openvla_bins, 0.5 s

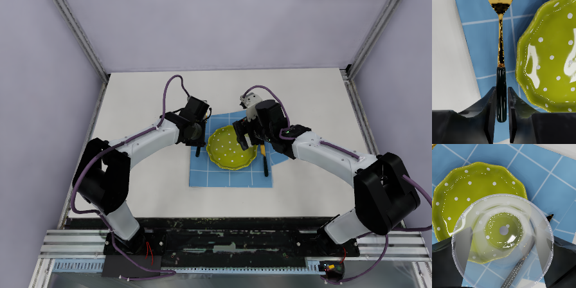R 114 -38 872, -40 -23 89, 84 -48 25, 81. L -63 -5 912, 16 2 99, 98 8 -16, 13. Camera 860, -3 -50 -87

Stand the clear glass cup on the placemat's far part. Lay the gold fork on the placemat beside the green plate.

146 90 148 129 138 146 199 136 161 126 121 119 118 2
